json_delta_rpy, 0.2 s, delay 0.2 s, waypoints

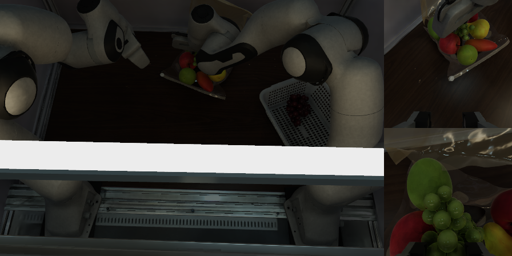R 555 -6 104, 26 1 -97, -15 -99 -5, 31. L 445 207 236, 22 -30 -93, -81 -59 0, 27. Camera -298 19 1150, 45 -1 -89, 3 -100 2

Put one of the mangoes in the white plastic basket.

{"right": {"position": {"x": 0.0, "y": 0.0, "z": 40.0}, "rotation": {"roll": 0.1, "pitch": 0.1, "yaw": 0.2}, "grip": 0.31}, "left": {"position": {"x": -0.1, "y": 0.0, "z": -0.6}, "rotation": {"roll": 0.1, "pitch": -0.4, "yaw": 0.4}}}
